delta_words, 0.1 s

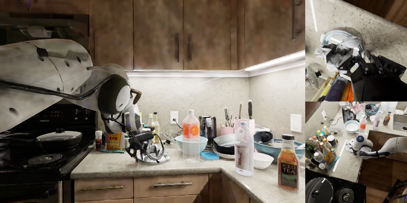R -82 343 927, 13 97 23, -89 22 -40, 29. Camera 360, 0 0 100, 100 1 0

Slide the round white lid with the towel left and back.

R left 4 up 2 near 2 tipleft 1 open 1
